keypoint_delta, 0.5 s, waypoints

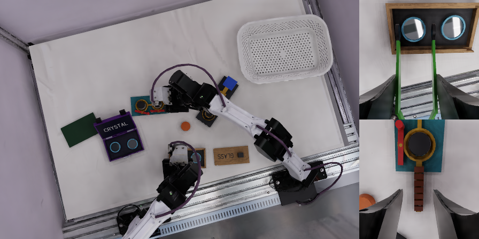R -21 1269 180, -60 80 -4, -10 -3 99, 37. L 2 1240 -86, 3 92 39, 100 -5 3, 52. Camera 1322, 0 100 9, 100 0 0

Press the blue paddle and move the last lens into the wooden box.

R500500500501500495500500504 L459468470472479547484482522
